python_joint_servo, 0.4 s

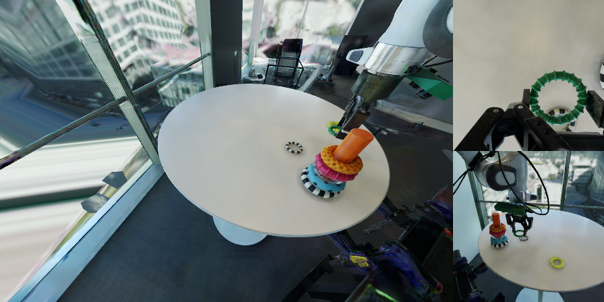R joints 4 3 -5 -140 1 142 -30, 480 -10 109, -2 0 -100, -48 88 1, 63. Camera 346 470 378, 60 -34 -72, -48 -88 1
arm.servo_j([0.068, 0.045, -0.091, -2.445, 0.026, 2.476, -0.521])
arm.gripper.move(0.063)

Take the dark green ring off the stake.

arm.servo_j([0.052, 0.298, -0.083, -2.424, 0.078, 2.723, -0.586])
arm.gripper.move(0.023)
